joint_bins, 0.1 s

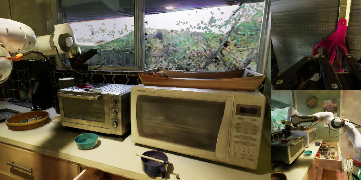R joints -1 35 24 -57 -20 115 -74, 807 173 301, 42 3 -91, -91 -5 -42, 24. Camera 52 -625 438, 85 49 -19, 50 -87 -1

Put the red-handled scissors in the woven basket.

129 125 128 125 128 127 132 67
